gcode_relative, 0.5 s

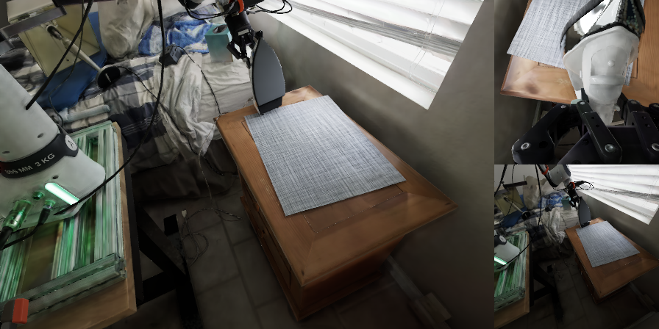R 591 271 425, 8 -58 -81, -99 -12 -2, 37. Camera 280 -503 815, 18 65 -74, 91 -39 -12

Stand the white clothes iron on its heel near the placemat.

G91 G1 X-0.4 Y4.0 Z-1.9 A-0.2 B0.3 C0.0 S0.0
